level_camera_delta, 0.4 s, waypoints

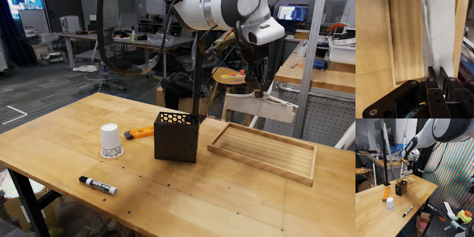R 243 239 643, 30 95 11, 50 -26 83, 9. Camera 466, 1 46 89, 100 -2 0

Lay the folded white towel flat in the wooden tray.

R536550499500506502491
